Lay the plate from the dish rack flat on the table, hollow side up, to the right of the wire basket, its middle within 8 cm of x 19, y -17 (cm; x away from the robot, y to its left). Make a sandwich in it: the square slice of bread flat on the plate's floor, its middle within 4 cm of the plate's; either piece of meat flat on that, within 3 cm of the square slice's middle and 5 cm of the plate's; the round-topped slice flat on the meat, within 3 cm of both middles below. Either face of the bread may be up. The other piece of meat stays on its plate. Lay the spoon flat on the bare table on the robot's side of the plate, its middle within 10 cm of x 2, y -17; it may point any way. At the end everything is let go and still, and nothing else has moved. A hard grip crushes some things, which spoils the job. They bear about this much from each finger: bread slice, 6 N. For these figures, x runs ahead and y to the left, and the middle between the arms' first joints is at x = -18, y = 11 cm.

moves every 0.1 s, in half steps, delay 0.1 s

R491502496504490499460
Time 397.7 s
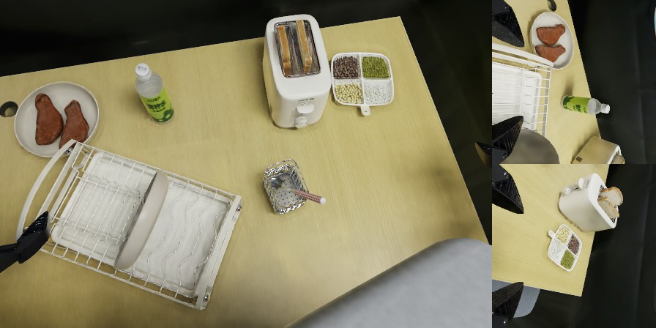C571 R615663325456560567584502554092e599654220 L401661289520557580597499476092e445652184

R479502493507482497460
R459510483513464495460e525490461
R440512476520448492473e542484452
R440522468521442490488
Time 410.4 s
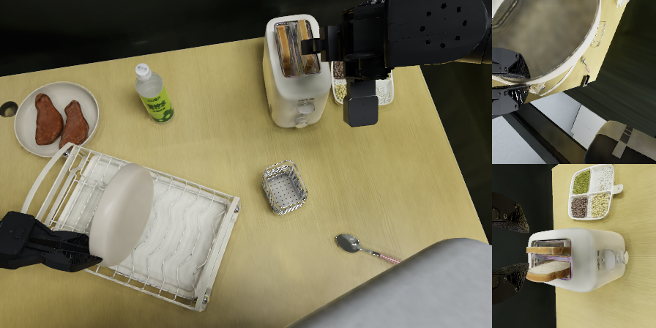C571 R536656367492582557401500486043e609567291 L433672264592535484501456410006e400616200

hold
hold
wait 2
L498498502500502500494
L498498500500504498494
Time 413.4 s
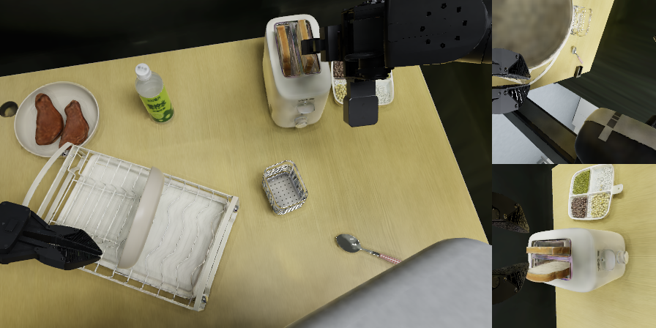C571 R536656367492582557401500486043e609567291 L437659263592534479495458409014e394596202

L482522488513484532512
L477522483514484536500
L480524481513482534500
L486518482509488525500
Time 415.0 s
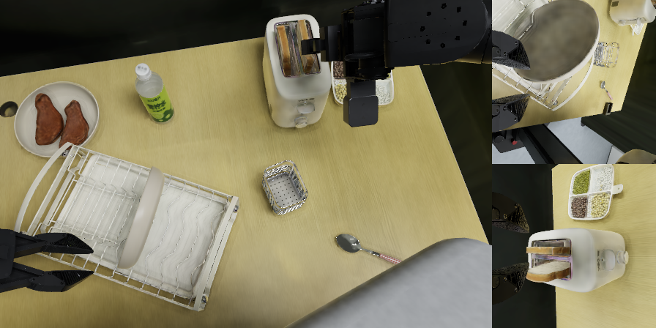C571 R536656367492582557401500486043e609567291 L432667261577563503524475406034e393575191

L551534503501492496500
L551532499499494496500
L544528498
L535526500
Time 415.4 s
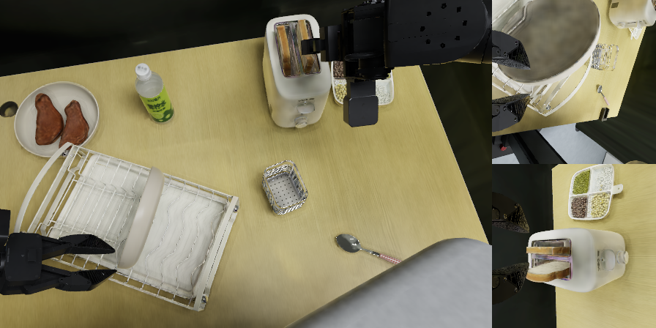C571 R536656367492582557401500486043e609567291 L440673262578562507528475407034e393577192

L534524502
L524518501
L518510500
L508506500500500500465
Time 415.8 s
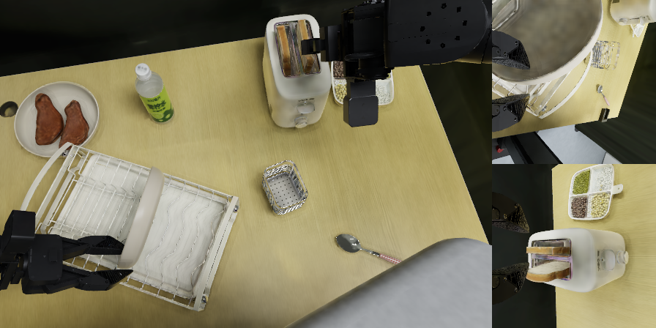C571 R536656367492582557401500486043e609567291 L446677262579562506528474407034e393580193

L506502499500500500465
L502500500500500500474
L500500500500500500493
L500500500500500500494
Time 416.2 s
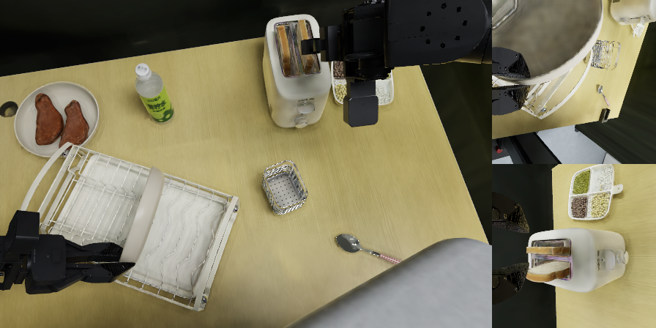C571 R536656367492582557401500486043e609567291 L447677262578562506528474407007e393580193

L500500500500500500494
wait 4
L496498499498502498494
L494498499
L486496499498504491494
L480492498497504485494
L475492501494504480494
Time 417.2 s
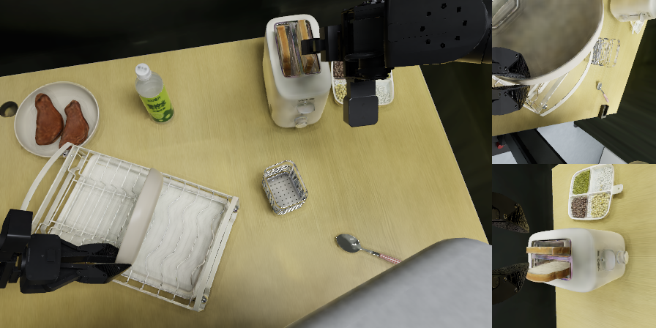C571 R536656367492582557401500486043e609567291 L444676261581558503524472407007e393583194

L472492504494504480494
L470492507495504478494
L469492509495504476494
L471492512495502476494
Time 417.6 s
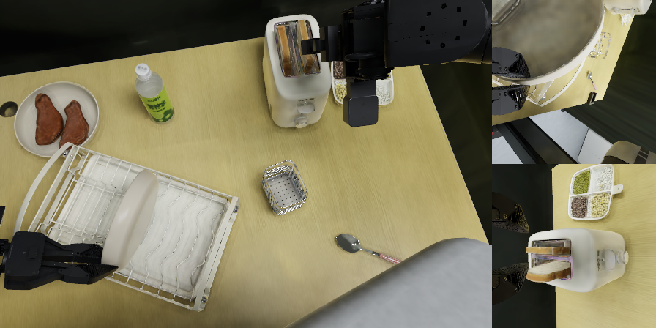C571 R536656367492582557401500486043e609567291 L439675261589545497515464408007e393591197

L470492514495502478494
L472492514495502478494
L478492516495500478494
L485494513497498485494
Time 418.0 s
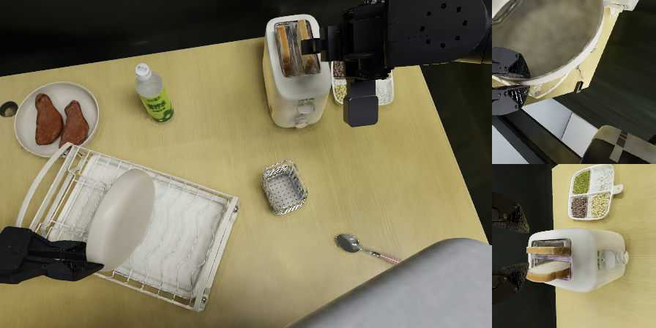C571 R536656367492582557401500486043e609567291 L434673261595530493507457410007e395602202

L489496512500498492494
L494494509
L499496506
L501496504
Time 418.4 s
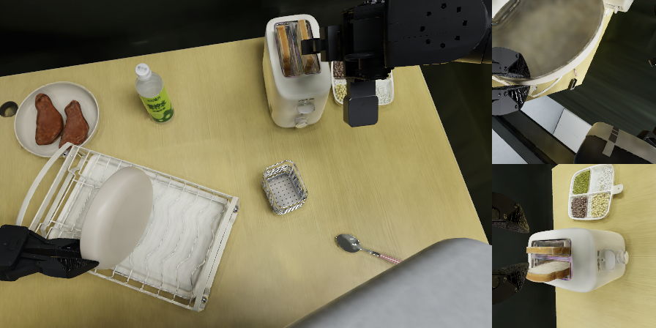C571 R536656367492582557401500486043e609567291 L432673263597525493505455411007e397606204

L501496504
L499496504
L500498502
L500498502
hold
L502498500
L504500501498500498494
L508498500497500495494
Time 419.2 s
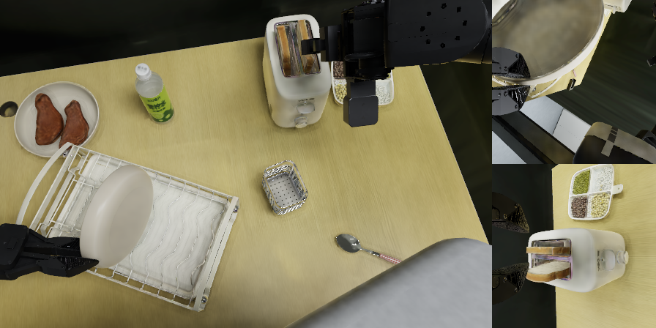C571 R536656367492582557401500486043e609567291 L432672263597524493505456410007e397606204

L510498500497500493494
L510492500
L508488500499500496494
L511482496500500500494
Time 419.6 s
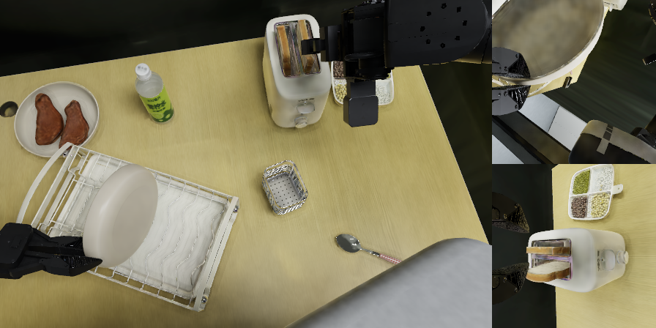C571 R536656367492582557401500486043e609567291 L434671263598520493503455411007e397606204

L513480495501500506494
L512468492502500511494
L510458492503500513494
L508438494504500511494
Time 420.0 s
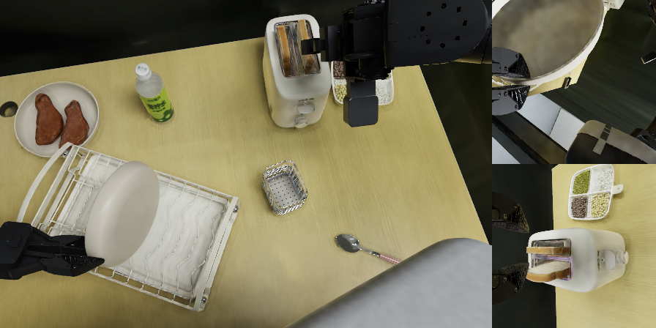C571 R536656367492582557401500486043e609567291 L437666263597525494505456410007e395600201

L506422493502500509494
L503436497503502507494
L500458498
L502482498
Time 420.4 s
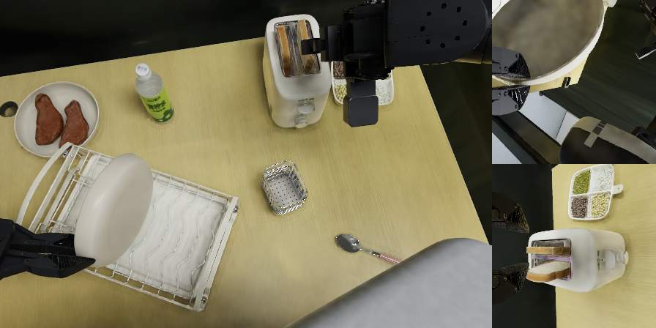C571 R536656367492582557401500486043e609567291 L438653262595530494507458410007e393587196

L500494498
hold
hold
hold
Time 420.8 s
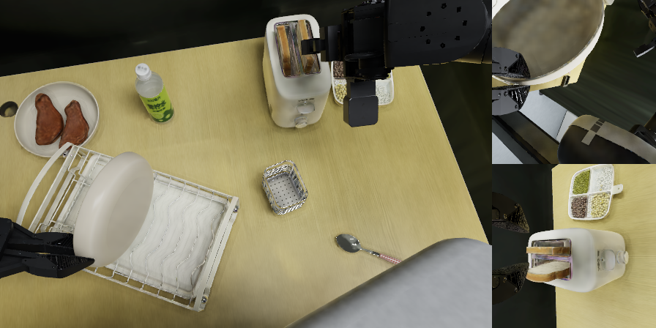C571 R536656367492582557401500486043e609567291 L438652262595530493507458409007e393586196

L516504512506502508494
L532506522513508513494
L572506543530520523494
L604512565542526532494
L629506574548532533494
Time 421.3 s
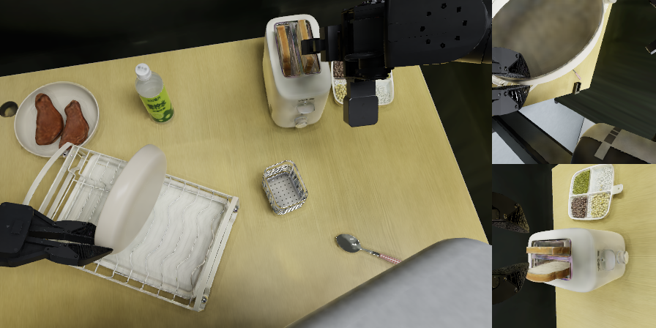C571 R536656367492582557401500486043e609567291 L447655268589545491505472404007e393587198

L630506577549534536494
L633506581551534536494
L635504582551534536494
L639506574549534536494
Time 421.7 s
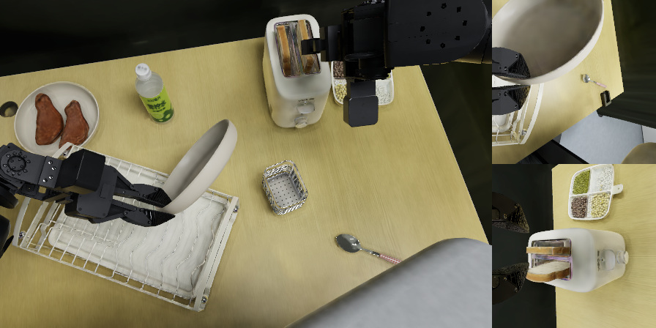C571 R536656367492582557401500486043e609567291 L471660284570571493486504401007e396600209

L643508567548534533494
L645518549544534532494e575580611
L645524537542532532494e588570610
L650532517537530527494
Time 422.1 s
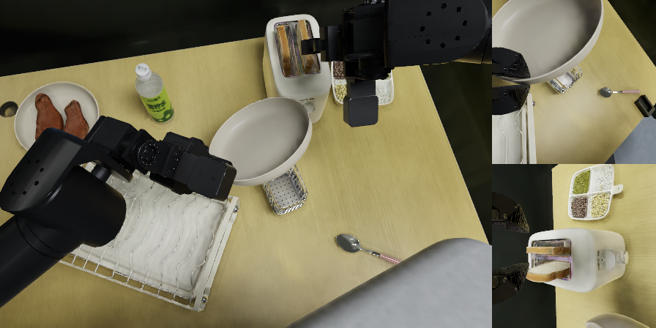C571 R536656367492582557401500486043e609567291 L496664298547588508461529413007e408615230

L648540507535528526494
L646550490531526527494
L647556478529524527494
L643560473527522525494
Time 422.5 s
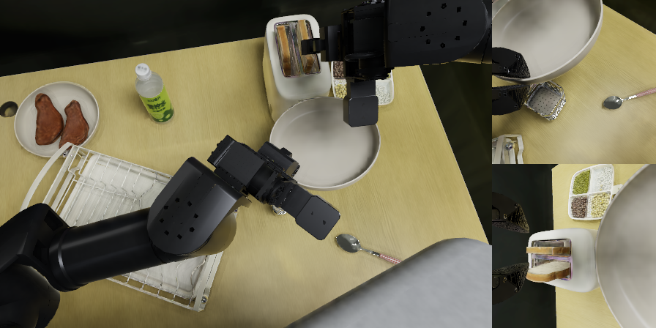C571 R536656367492582557401500486043e609567291 L524672301531592524441539430007e428624249

L639564474525522524494e643530549
L605576479520518519494e614534520
L575588484513512513494
L533604491506504508494
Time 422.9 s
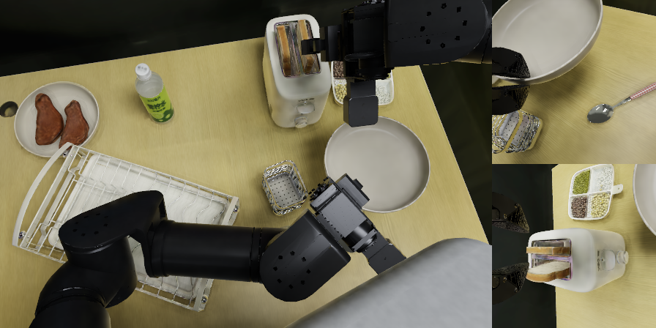C571 R536656367492582557401500486043e609567291 L547685298522591536427540445007e451630257

L513608495
L497610495
L497606495
L501578496e514534464
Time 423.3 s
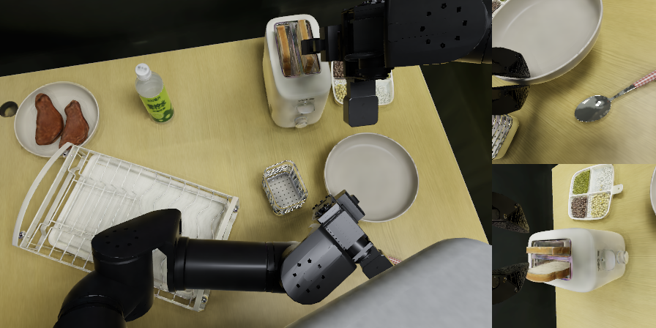C571 R536656367492582557401500486043e609567291 L550706298521590538426540446007e457636252

L501552496e511528470
L504528499
L504516501
L505506503500502500520
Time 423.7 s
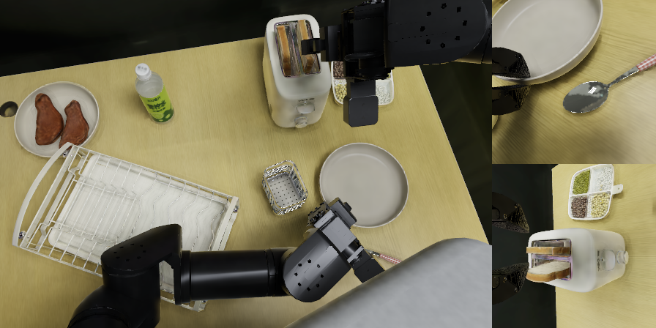C571 R536656367492582557401500486043e609567291 L549716297520591537425539446007e458641248

L504500501500502500520
L503496503502500500516
L502498500502500500507
L501488496
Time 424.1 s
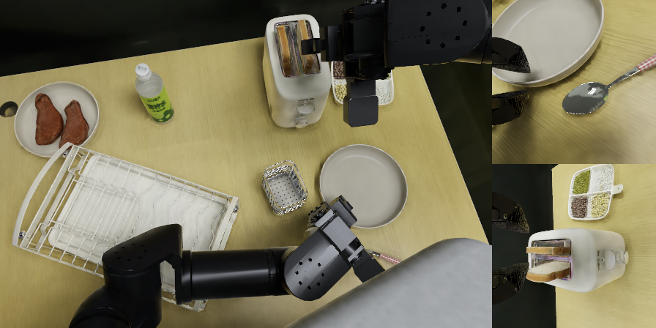C571 R536656367492582557401500486043e609567291 L550716297520590538425539446024e458641248

L497480493
L494454488e483502494
L489436483e479500495
L497404487
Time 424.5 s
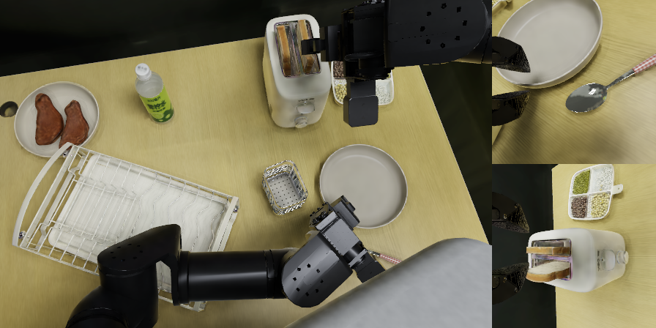C571 R536656367492582557401500486043e609567291 L549710295520591538425538447025e457640248

L499380496
L503394507
L503426507
L500468502
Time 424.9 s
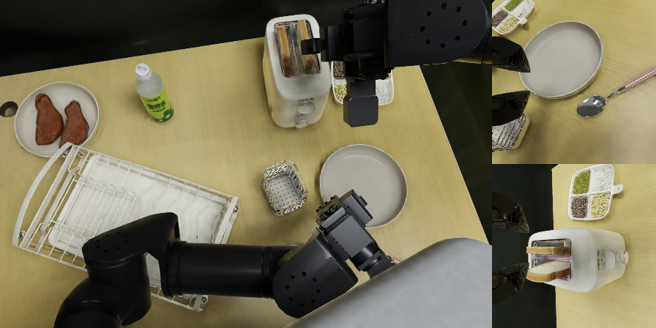C571 R536656367492582557401500486043e609567291 L549691294520591537425539447025e455636252

L501486504
hold
hold
R498508508500500500483 L490496506498490491500
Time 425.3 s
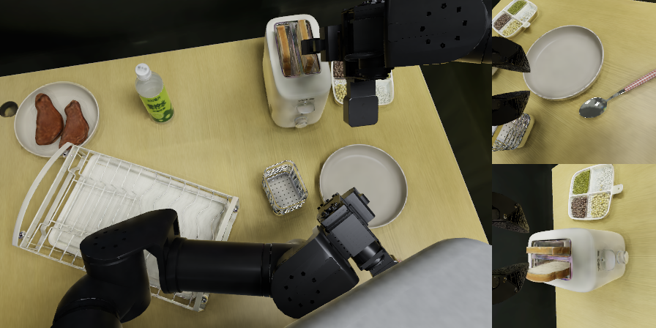C571 R536656367492582557401500486043e609568291 L549688294520590538425539447025e454636252

R497516514500500500483 L479494512497482485500
R492536525500500500487 L455490527492464472500
R490552535500500498495 L439484535490448461500
R491562541 L423480542488438454500
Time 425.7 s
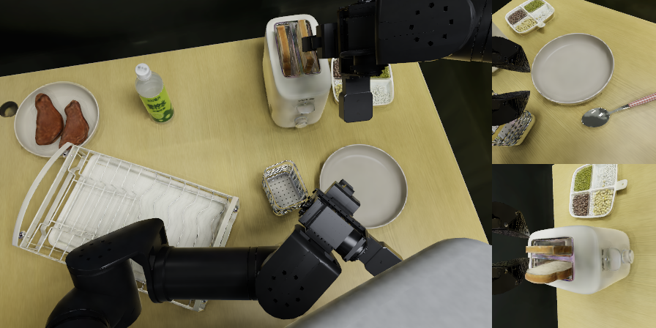C571 R535660371492582557401500486028e606570292 L543686298527588539443547433025e449639247

R491562541 L423480540487436450500
R494558538 L418478545487434450500
R495554532 L419478543487436450500
R496544526 L420476545489436448500
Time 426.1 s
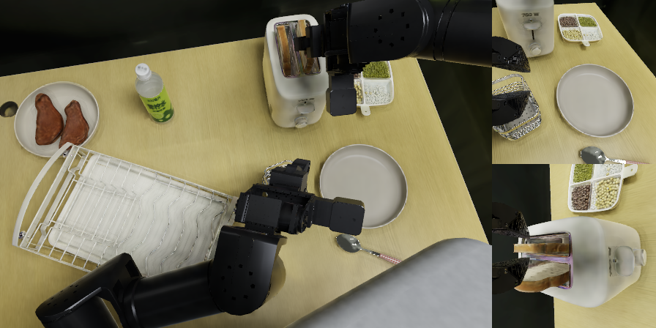C571 R533671380492582557401500487028e597576295 L528681307537580547496551414025e443646232

R497538522 L418478547489434450500
R499528514 L418478545487434450500
R500520508 L420476544487436448500
R500510502498500500482 L411478541490436453500
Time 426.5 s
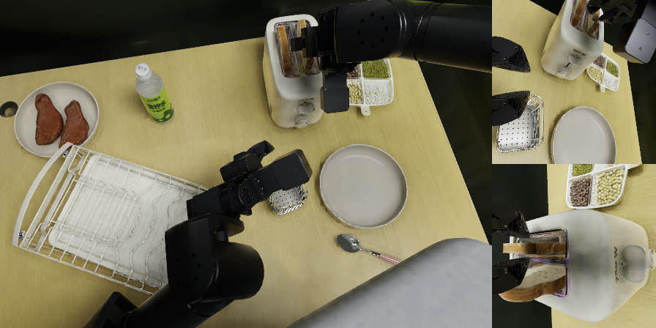C571 R533677384493582557401500487028e592580297 L512676317540571558551536422025e448653217

R500506500500500500482 L403482538491438457500
R498502500500498500486 L399484530492442461540
R498504498500498500494 L389486526493444468540
L381490520496450474540
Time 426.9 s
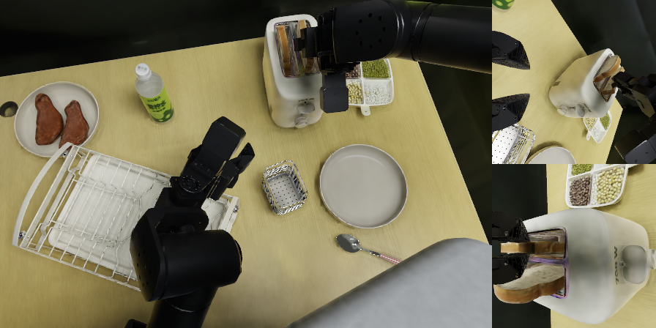C571 R532677384492582557401500486011e592581297 L493672324532564570585512449043e462657209

L376492515499452479531
R500492498 L363498508499454487520
R500480498 L360498503500458492511e497500505
R500452500 L352500499499462496500e484500509
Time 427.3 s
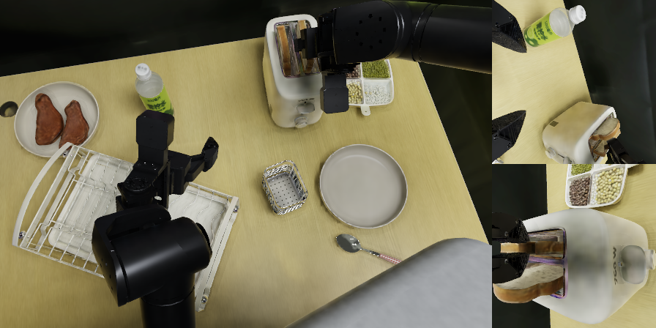C571 R533677384493582557401501486010e592580297 L468671327516561577598500479081e469657209

R499426504 L345498498500462500500
R496410507 L347506504496462499500
R495412505 L352512510494464499500
R495434505 L355518525490468498500
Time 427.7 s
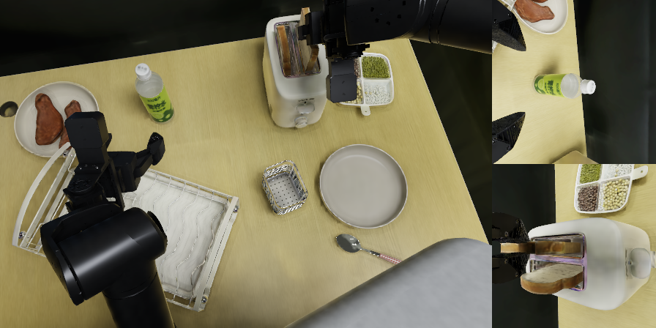C571 R533665383493582556401501486010e594574296 L438672327496563578600499505084e466656214

R495454505 L358526531486468497500
R500478502 L359530542484470496500
R500488502 L366534550480472496500e443454600
R500496502e494492499 L382544551482476496500e451450589
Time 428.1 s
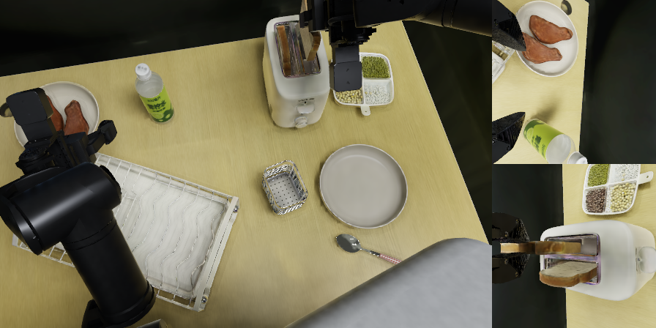C571 R533658384493582557401501486010e595570295 L411678334482571569596499527084e459651229

R498496502 L397548548486480497500
R498496502 L437568541491488496500
R498498500 L467576538495494497500
R498498500 L491566523
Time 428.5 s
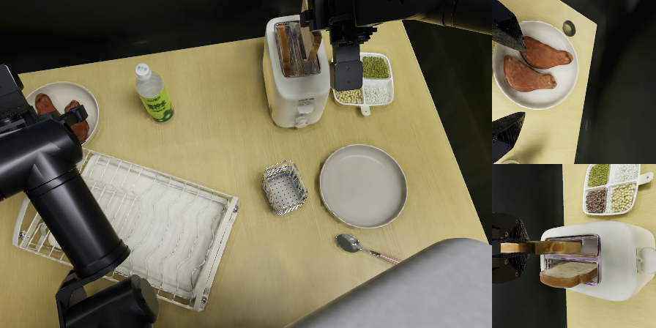C571 R533658384493582557401501486010e595569295 L392688344475576560593501538084e453643243

L499546514e486498499
L498518508e485500493
L493506496
L497502497
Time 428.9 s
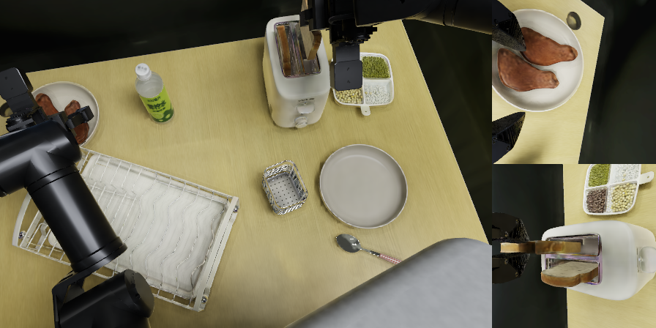C571 R533657384493582557401501486010e596569295 L392695347476577560592499538084e451642244

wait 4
R509500486499502504500
R519498469498502508500
R546496434498504518500
R562490407500506527500
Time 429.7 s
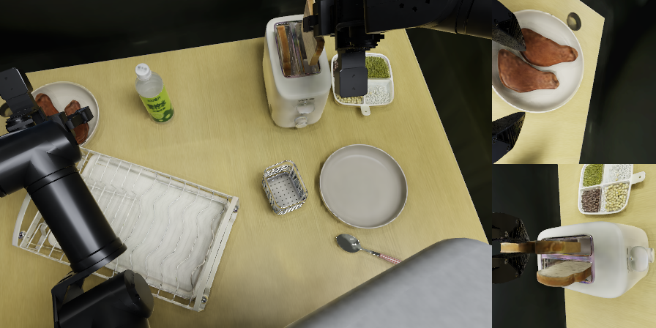C571 R535657379489582557401496487010e603569292 L392696346476577559592499538084e451642244

R573496387497506530500
R568500382497504532500
R565512385498506534500
R562524387498508536500
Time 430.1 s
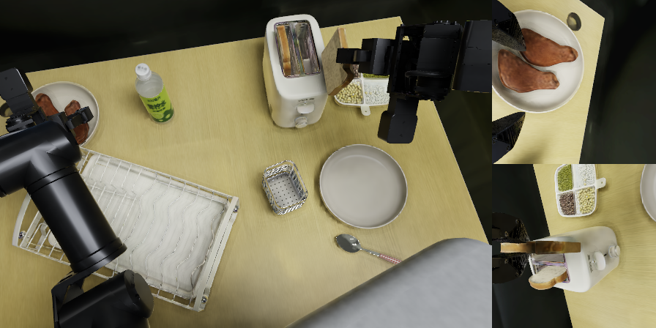C571 R548656358474578557404474491010e631573276 L392696346476577559592499538084e451642244

R558546388496508538500
R555560392496508538500
R552578397494508538500
R550588398493508539500
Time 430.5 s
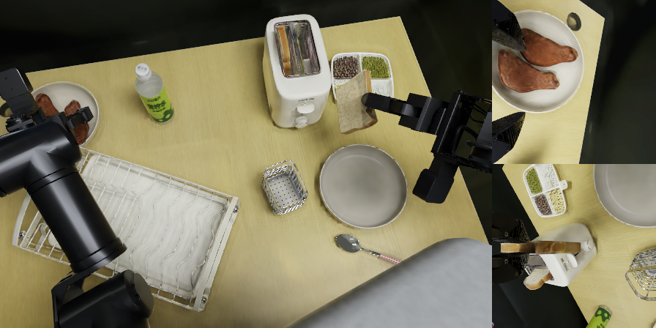C571 R558663338455568559415448495010e650583252 L392696346476577559592499538084e451642244

R549602402493510539500
R547612402493510539500
R544618403492508537500
R544620405491508533500
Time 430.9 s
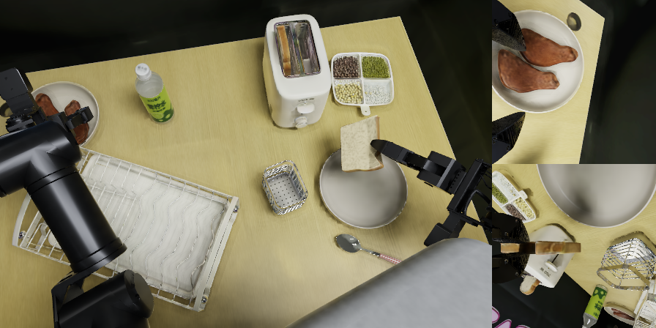C571 R566680321440551561435424500010e653589240 L392696346476577559592499538084e451642244

R528614432492504519500
R514610454492500506500
R501580478
R502562484e465534554
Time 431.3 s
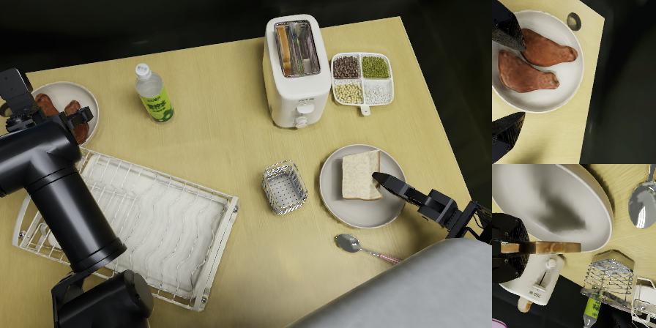C571 R571700311435544562446416504010e648594253 L392696346476577559592499538084e451642244

R501536494
R499524496
R503514495
R500504498
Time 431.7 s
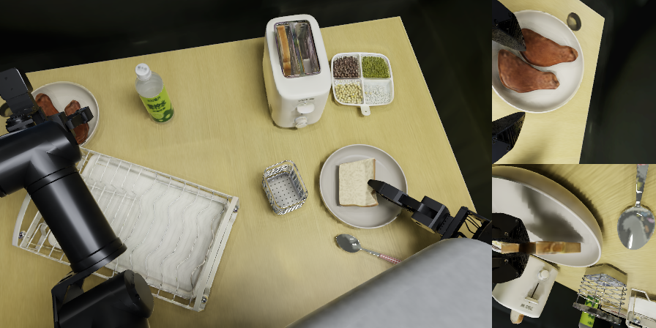C571 R571707309435545561446416505010e644598259 L392696346476577559592499538084e451642244

hold
hold
R500500500500500500516
R500500500500500500516
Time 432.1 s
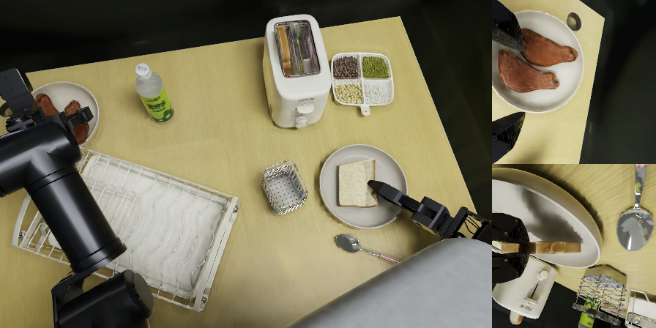C571 R571707309435545561446416505011e644598259 L392696346476577559592499538084e451642244

R500502500500500500513
R500502500500500500505
R509500498499500496500
R516498500500500490500
